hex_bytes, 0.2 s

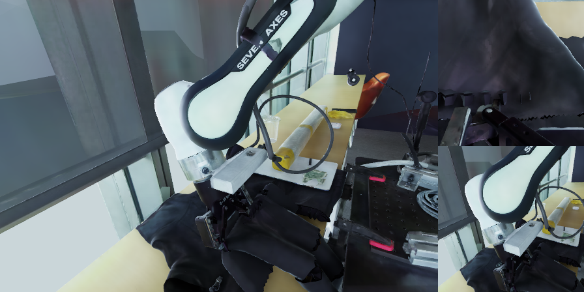R 13 378 334, 33 92 -23, -56 -1 -83, 89. Camera 444, -4 41 91, 100 9 0

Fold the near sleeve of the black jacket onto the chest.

7A780B7FF7FE74D800001
